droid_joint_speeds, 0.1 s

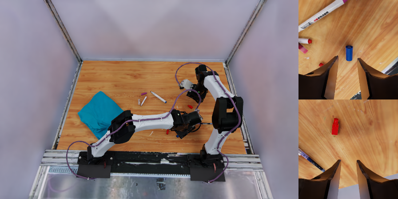R joints 5 104 81 -60 -4 -61, 348 -293 82, 11 9 -99, 91 -40 7, 28. L joints -74 129 109 -46 -8 -17, 149 -172 49, 23 -32 -92, -83 -56 -1, 35. Camera -178 -12 970, 51 3 -86, 3 -100 -1

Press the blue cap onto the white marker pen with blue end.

[0.00, 0.00, 0.00, 0.00, 0.00, 0.00, 0.68, 0.00, 0.02, -0.19, 0.21, 0.00, 0.00, 0.59]
